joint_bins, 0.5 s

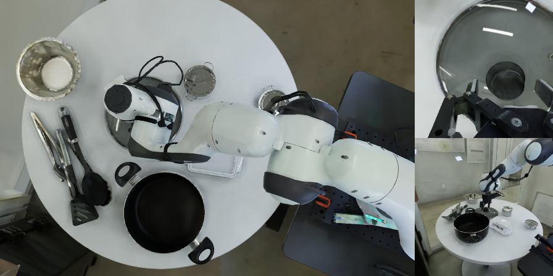R joints 1 67 3 -67 -6 134 -8, 741 43 43, -1 0 -100, -23 97 0, 88. Camera 486 94 1393, 3 -4 -100, -93 -38 -1

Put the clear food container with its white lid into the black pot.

128 78 129 74 129 133 131 255
